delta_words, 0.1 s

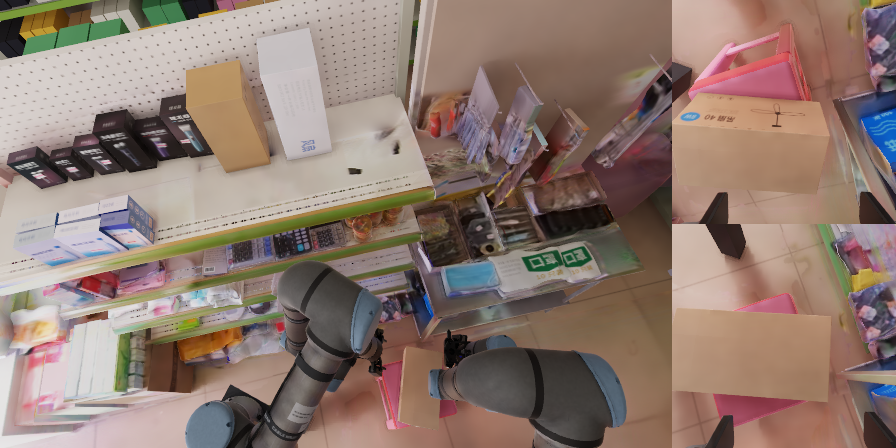R 265 1398 158, -30 95 1, 9 1 100, 88. L 43 1397 179, 35 93 -5, 9 1 100, 88. Camera 868, -8 89 44, 100 9 0

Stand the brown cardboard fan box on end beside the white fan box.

R right 6 down 22 near 9 tipnear 2 cw 1 L right 7 down 22 near 7 tipnear 2 cw 1
